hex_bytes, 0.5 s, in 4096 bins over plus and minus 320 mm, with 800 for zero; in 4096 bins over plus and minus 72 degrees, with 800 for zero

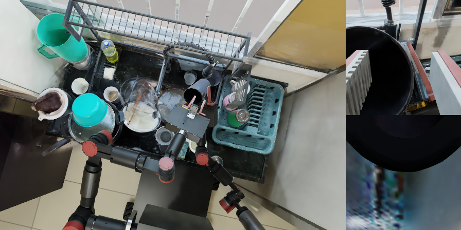R 117 1067 241, -4 -45 89, 88 -44 -18, 66. L 98 975 169, 41 47 78, 90 -7 -43, 34. Camera 1422, 0 99 12, 100 0 0

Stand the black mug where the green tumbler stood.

800800800800800800A2588A7FB8438427D5959002
